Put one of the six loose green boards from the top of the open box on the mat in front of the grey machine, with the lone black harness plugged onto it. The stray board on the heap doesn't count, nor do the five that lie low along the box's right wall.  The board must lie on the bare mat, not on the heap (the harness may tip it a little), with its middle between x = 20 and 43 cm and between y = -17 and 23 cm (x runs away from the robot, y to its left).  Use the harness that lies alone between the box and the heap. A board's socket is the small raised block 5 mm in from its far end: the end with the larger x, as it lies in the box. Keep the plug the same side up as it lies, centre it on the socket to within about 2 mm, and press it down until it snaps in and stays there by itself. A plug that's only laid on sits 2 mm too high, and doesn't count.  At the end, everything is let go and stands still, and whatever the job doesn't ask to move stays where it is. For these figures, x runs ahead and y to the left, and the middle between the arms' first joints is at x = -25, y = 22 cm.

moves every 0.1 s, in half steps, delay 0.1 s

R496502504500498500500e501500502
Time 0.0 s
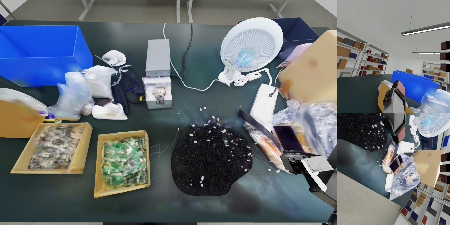C561 R597584267498537593600500502117e603577161 L357582269497560580497580440122e299548161

R482510518496492500500e505502511
R466522535493484499500e511504521
R448532549491476500500e515504530
R433540558487468500500e519504537
R419546566484462499500e521504546
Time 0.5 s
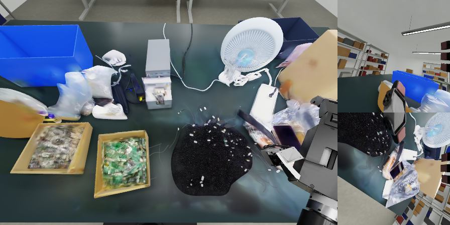C561 R588590276484544589598501517117e605577166 L357582269497560580497580440122e299548161

R409552564484458499500e525502554
R399556562484454499500e528500560
R394556556484452499500e528498564
R393554545483452502500e527494567
R396550537483452502500e530492568
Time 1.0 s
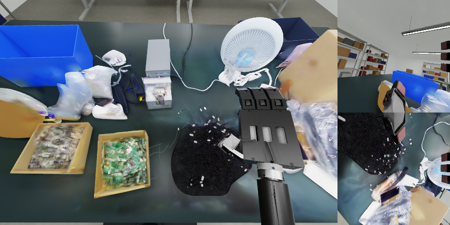C561 R560605291450556565582508557117e612577181 L357582269497560580497580440122e299548161

R398544529484454504500e530488568
R404538519486454507500e529484566
R416526511488458508500e531482561
R427518506488462508500e528480560
R436508501489466510500e525478554
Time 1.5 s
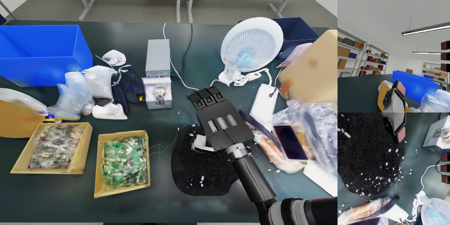C561 R530616296423559525546523586117e620573199 L357582269497560580497580440122e299548161

R445498498492468511500e525478550
R457492499494474510500e522478543
R469490500494480510500e518482536
R475486499496484509500e514484529
R485488501496488506500e511488521
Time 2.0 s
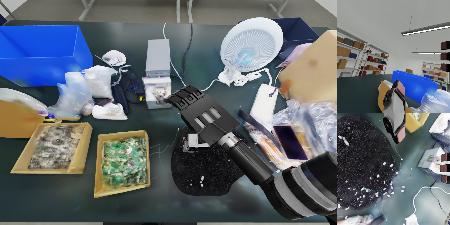C561 R519615295415552504524532592117e625568209 L357582269497560580497580440122e299548161

R492494502497494504500e506494512
Re500498504
hold
hold
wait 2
R500512513502510499460
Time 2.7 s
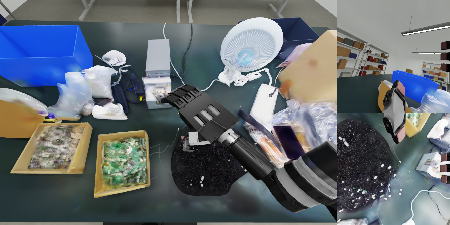C561 R517613295413550499519534592117e625568211 L357582269497560580497580440122e299548161

R497526526502522499460
R495538530498528501460
R495544534498532501460
R495544534498534501478
R494546532498534501473
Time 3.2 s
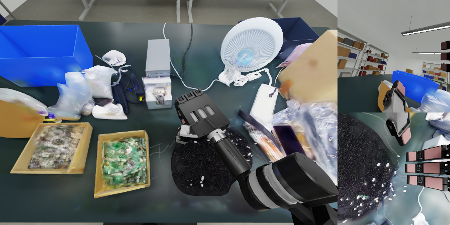C561 R518622304416550520541533585021e607575201 L357582269497560580497580440122e299548161

R495546530500532500507
R494548528500532500500e384502478
R494546523500532500500e401494499
R498548519499532498500
R497538517501524497500
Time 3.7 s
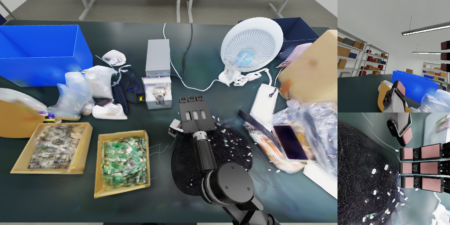C561 R518636312428550548568534565010e578577197 L357582269497560580497580440122e299548161

R497532513502520499500
R500526509500516500500
R497518508499512498500
R498508505499506498500
hold
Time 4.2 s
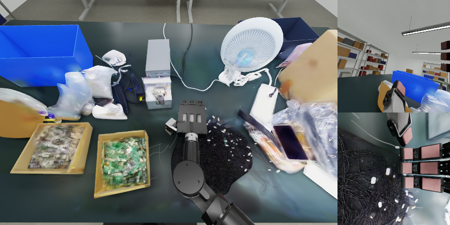C561 R518643315436551557576534556011e566573202 L357582269497560580497580440122e299548161

hold
hold
R500502500
R500504500
hold
R501504502
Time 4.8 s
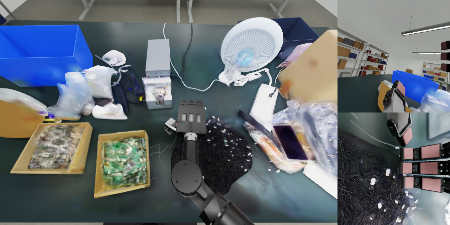C561 R518643315436551557576534555011e565573203 L357582269497560580497580440122e299548161

R501504502
R500504500
R500504500
R500504500
R500504500
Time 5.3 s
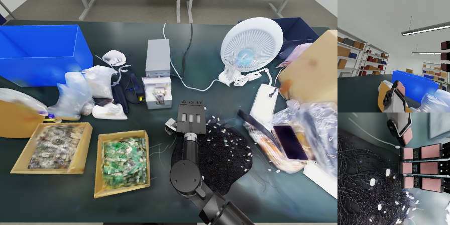C561 R518644315436551557576534555011e565573204 L357582269497560580497580440122e299548161

R501504502
R501504502e507500510
Re507500510
R503502501
R502504499
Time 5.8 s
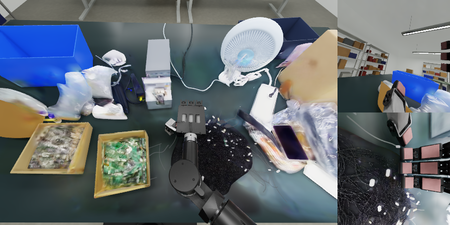C561 R518645315436551557576534555011e566573205 L357582269497560580497580440122e299548161

R500504500
R499504503
R499504503
hold
R498502501
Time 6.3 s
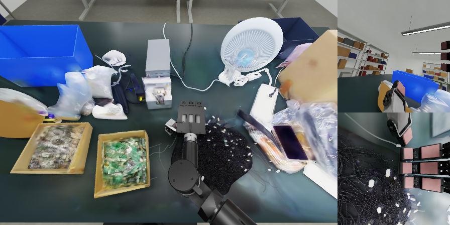C561 R518646315436551557576534555011e565572206 L357582269497560580497580440122e299548161

R499504503
R499504503
hold
R498504501
R498504501
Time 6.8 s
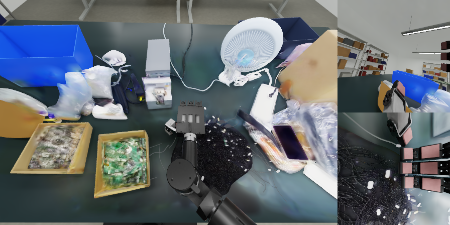C561 R518647316436551557576534555011e564572207 L357582269497560580497580440122e299548161

R499502503
R499504503
R499504503
R500500500
R500500500
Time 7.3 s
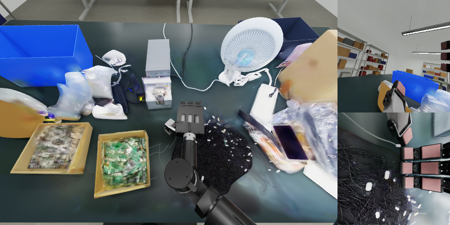C561 R518647316436551557576534555010e563571208 L357582269497560580497580440122e299548161

hold
hold
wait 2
R500498500500504500500
R501494497500508500500
R500496496500508500500
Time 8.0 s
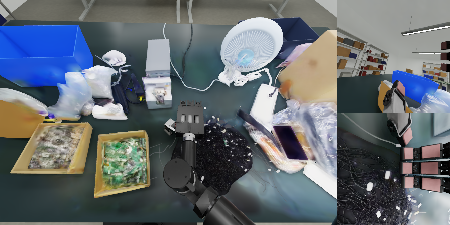C561 R518647316437551559578534554010e562570208 L357582269497560580497580440122e299548161

R500500496500506500500
R500500496500506500500
R500498496500506500500
R498498496
R500500496
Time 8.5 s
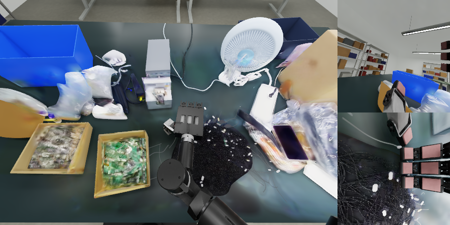C561 R518647315440551562580534550010e559569208 L357582269497560580497580440122e299548161

R500502496
R500502496
R500500496
hold
R500500496
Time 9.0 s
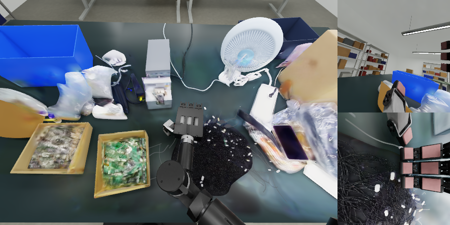C561 R517647314440551562580534550010e559570207 L357582269497560580497580440122e299548161

R500500496
R499502498
hold
hold
hold
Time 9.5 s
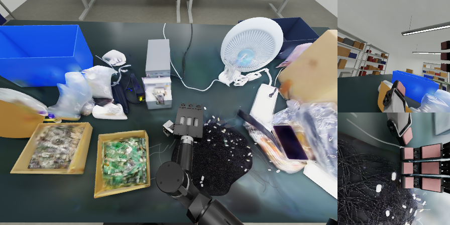C561 R517647314440551562580534550010e558570207 L357582269497560580497580440122e299548161

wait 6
R498502501
hold
hold
hold
R500502500
hold
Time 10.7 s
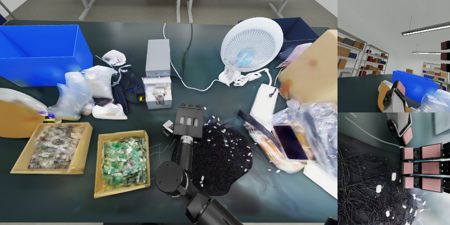C561 R517647314440551562580534550010e558569207 L357582269497560580497580440122e299548161

hold
R500502500
hold
R500502500
hold
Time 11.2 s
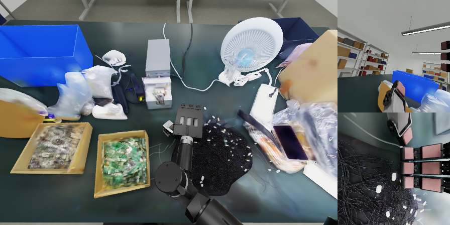C561 R517648314440551562580534550010e557569207 L357582269497560580497580440122e299548161

R500502500
hold
R500502500
hold
R500502500
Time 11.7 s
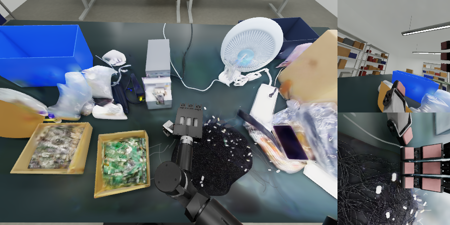C561 R517648314440551562580534550010e557569207 L357582269497560580497580440122e299548161

hold
hold
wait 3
R500498500
R500496500
R500492500
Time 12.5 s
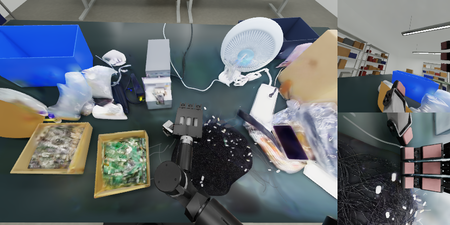C561 R517648314440551562580533550011e557569207 L357582269497560580497580440122e299548161

R500488500
R500486500
R500484500
R500490500
hold
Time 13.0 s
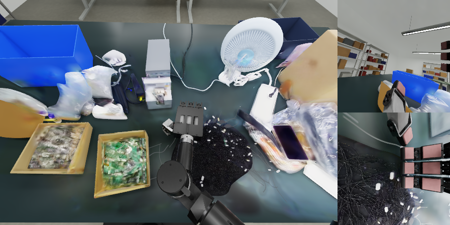C561 R517644314440551562580534550010e560570206 L357582269497560580497580440122e299548161

hold
hold
R499498498
R497496499
R492492497500496500500
R488488495500492500500
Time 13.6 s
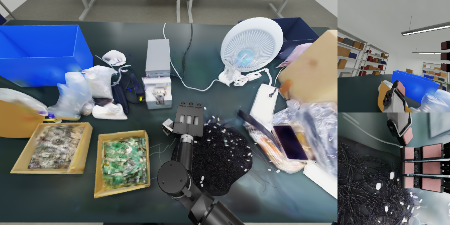C561 R516644314440551562580533550010e560571205 L357582269497560580497580440122e299548161

R487484491500492500500
R484480490500492500500
R478476488501488502500
R475474486501486502500e531512491
R472472485500486500500e529510492
